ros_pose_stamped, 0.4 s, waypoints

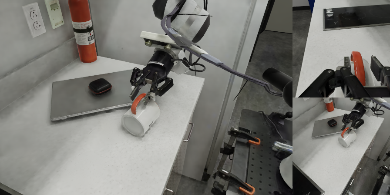R 503 75 295, 9 93 -37, 99 -10 -2, 36. Camera 279 499 667, 34 -71 -61, -90 -43 0
pose: {position: {x: 0.5028, y: 0.0748, z: 0.2948}, orientation: {x: -0.617, y: -0.551, z: -0.413, w: 0.381}}
gripper: {position: 0.0362}

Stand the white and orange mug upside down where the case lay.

pose: {position: {x: 0.5008, y: 0.0778, z: 0.3007}, orientation: {x: -0.708, y: -0.635, z: -0.229, w: 0.208}}
gripper: {position: 0.0441}
